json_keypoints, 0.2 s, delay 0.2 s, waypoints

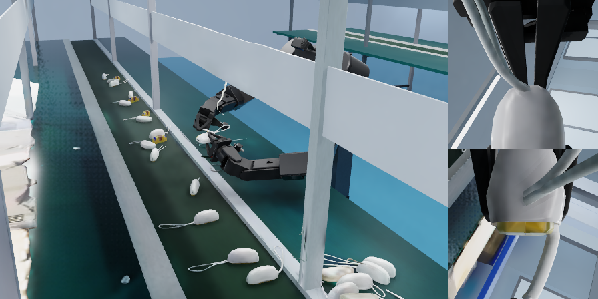R 503 -64 231, 54 82 -21, -19 36 91, 3. L 479 -14 208, 29 -86 41, 21 -36 -91, 29. Camera 1038 1681 808, -33 -88 -34, -94 35 0
{"right": {"points": [438.5, -161.7, 256.9, 504.9, -67.9, 220.9, 500.7, -59.6, 241.5]}, "left": {"points": [443.4, 89.5, 159.3, 483.7, -23.1, 186.0, 473.3, -5.3, 230.9]}}

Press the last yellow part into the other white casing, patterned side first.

{"right": {"points": [435.1, -177.2, 256.8, 502.1, -83.7, 220.8, 497.6, -75.2, 242.3]}, "left": {"points": [429.9, 103.3, 165.6, 484.4, -4.0, 181.9, 483.7, 7.1, 216.6]}}
